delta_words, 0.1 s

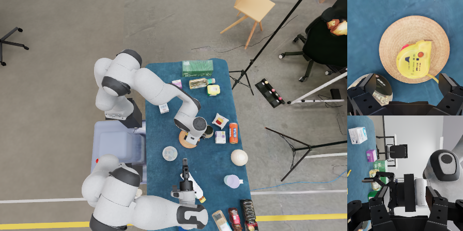R 65 1012 32, -4 -1 100, 2 -100 -1, 51. L 138 1145 214, 3 100 3, -90 1 44, 85. Camera 1258, 0 96 29, 100 0 0

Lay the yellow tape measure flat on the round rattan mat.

R right 0 close 1 L left 15 up 24 away 3 tipnear 1 tipleft 2 open 1
